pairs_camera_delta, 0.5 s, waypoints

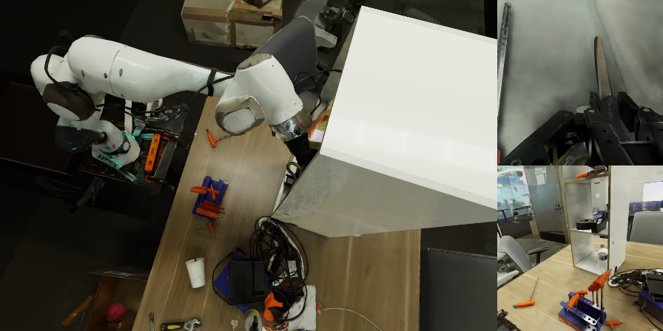R 198 35 649, 56 69 46, -51 72 -47, 20. Camera 1271, 0 -30 -95

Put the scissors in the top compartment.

position x=+7 y=+4 z=-1 rotation rx=-1.0 ry=+1.1 rz=+0.2 grip=-20
